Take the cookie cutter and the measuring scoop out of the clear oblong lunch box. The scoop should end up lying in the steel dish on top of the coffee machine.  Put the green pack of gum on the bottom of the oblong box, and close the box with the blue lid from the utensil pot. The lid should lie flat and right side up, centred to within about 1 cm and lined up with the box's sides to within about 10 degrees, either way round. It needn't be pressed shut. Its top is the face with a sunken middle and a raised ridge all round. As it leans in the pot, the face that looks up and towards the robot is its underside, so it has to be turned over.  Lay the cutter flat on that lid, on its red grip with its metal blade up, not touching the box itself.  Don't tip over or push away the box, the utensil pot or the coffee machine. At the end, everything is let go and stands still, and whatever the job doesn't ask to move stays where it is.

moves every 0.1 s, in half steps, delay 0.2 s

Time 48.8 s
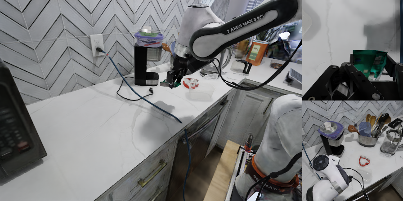C532 R535585421493597522430511429055e625488330

R579502524492462503490
R566502519494470504490
R569500518493470501490
R570498518493468501490
R579498524491464501490
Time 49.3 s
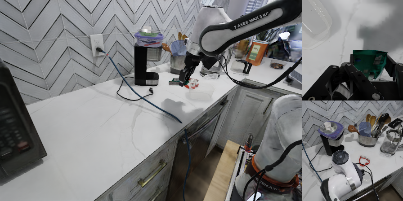C532 R547586428489598518443509418055e630489330

R563496520493470501490
R563494522493468501490
R563494522491466501490
R569494526491462501490
R554494520493470501490
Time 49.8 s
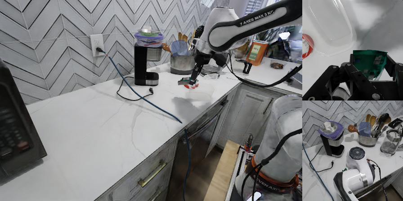C532 R561586435489598514457508410054e634490331

R555494523492468503490
R557496526491466501490
R563496530491464501490
R552496526491470501490
R545496523493472501490
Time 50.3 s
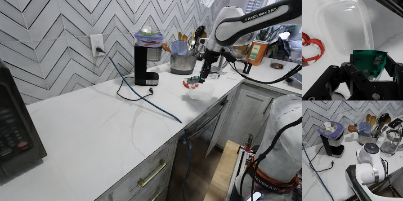C532 R574586442488599509474505404054e637491333

R535498519493474501490
R532500517493476501490
R526500515493478501490
R521498511493482501490
R516498509495484502490
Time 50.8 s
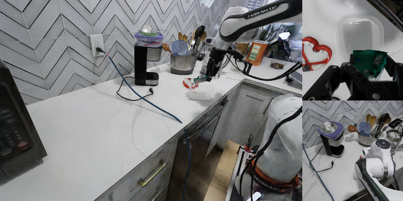C532 R584586447488599505487503401054e638492337

R513498505495486502490
R511498505495486502490
R510500502495486502490
R510500502495486502490
R506500500497488503490
